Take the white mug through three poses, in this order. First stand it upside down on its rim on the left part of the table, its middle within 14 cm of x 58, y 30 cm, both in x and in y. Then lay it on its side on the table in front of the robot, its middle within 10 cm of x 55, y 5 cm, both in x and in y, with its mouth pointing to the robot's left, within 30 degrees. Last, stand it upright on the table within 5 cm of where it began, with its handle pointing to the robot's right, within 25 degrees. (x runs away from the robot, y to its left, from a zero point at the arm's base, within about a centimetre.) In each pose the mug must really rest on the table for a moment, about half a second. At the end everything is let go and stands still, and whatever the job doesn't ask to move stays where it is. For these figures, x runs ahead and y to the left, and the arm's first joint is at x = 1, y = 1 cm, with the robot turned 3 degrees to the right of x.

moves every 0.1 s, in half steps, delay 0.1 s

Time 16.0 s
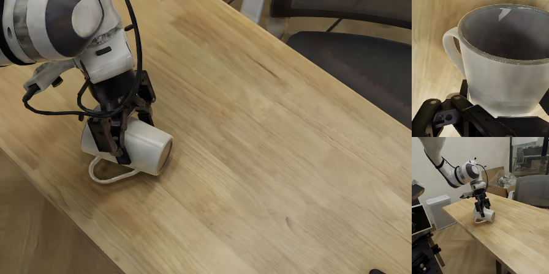C556 R475716390524591467539522589076e417577333

R520504502502492496490
R518500504502492496490
R518500504502492496490
R518500504502492496514
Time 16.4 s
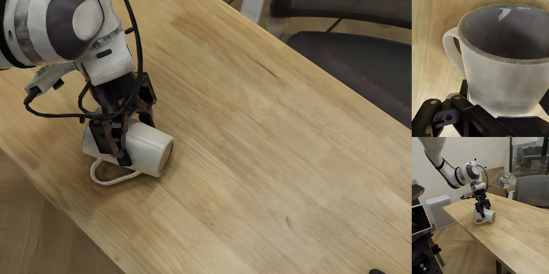C556 R475717390524591467539522589076e417578333

R518500502502492496509
R516500500500494496509
R510500497500496498505
R505502494
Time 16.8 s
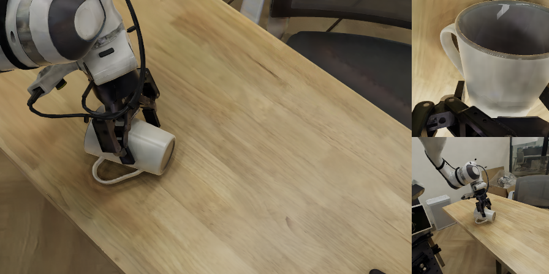C556 R477716391527591468537521591085e417578333

R501502494
R497502494
R495502493
R494502495
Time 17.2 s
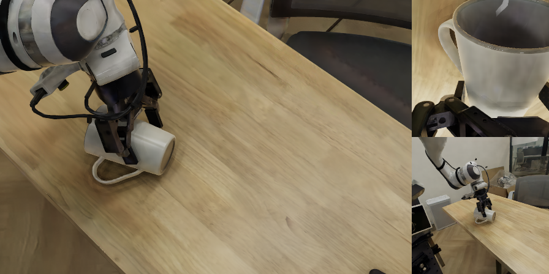C556 R478717391527591468537521591085e418578333

R494500497
R496500498
hold
hold
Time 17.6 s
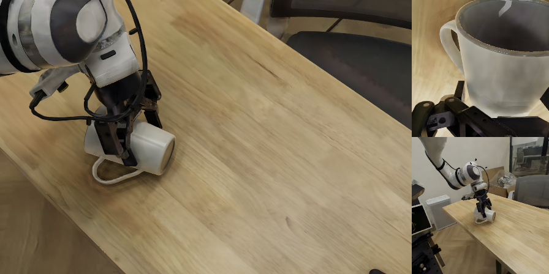C556 R477717390527591468537521591085e418578333

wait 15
R498490504501502506500
R493482505505502513500
R493472507509506527500
R493464505512510539500
R498466504515514548500
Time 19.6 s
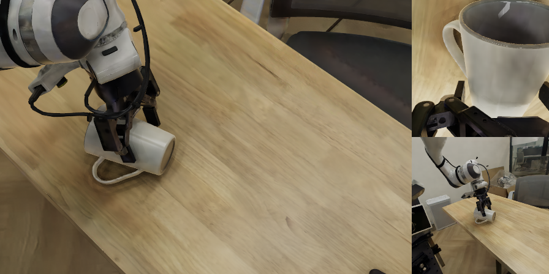C556 R476714392521593471536521591085e422574331

R504470502517514552500
R502482498517516554500
R498494496517516554500
R496502498517516554500
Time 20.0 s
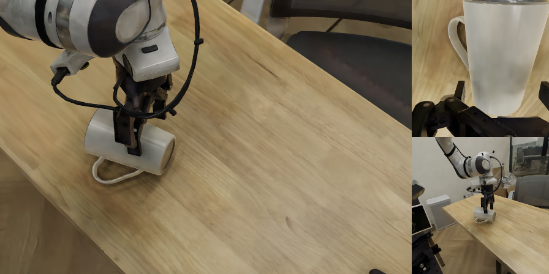C556 R479710391496598478536522591085e434569327

R494506499517514554500
R494506503517514554500
R497504510517514554500
R498504516519516554500
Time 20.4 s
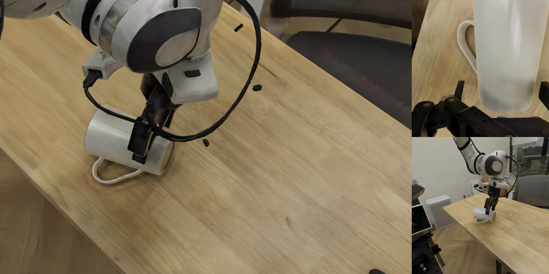C556 R479710388471595486536524590085e447569324

R502508518519516554500
R504516520519516554500
R506522523519516554500
R497534526519516552500
